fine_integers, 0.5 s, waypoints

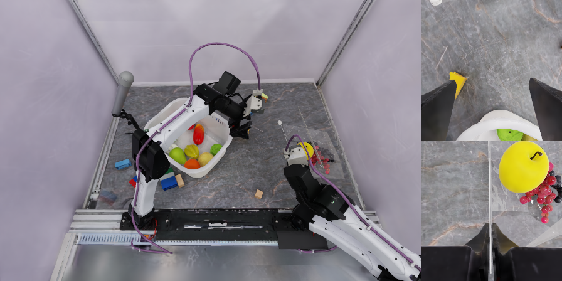R 172 -290 122, 82 -15 -55, 8 -92 38, 2. L 315 -106 210, -12 -79 -60, -99 17 -3, 83. Camera -112 15 853, 50 3 -87, 1 -100 -3
17178,-29042,12212,24984,3646,12948,198,31527,-10600,21015,14961,-17950,7763,8313

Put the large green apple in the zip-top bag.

17181,-29046,12217,24984,3646,12948,0,32433,-3096,21231,15528,-20510,6742,8377
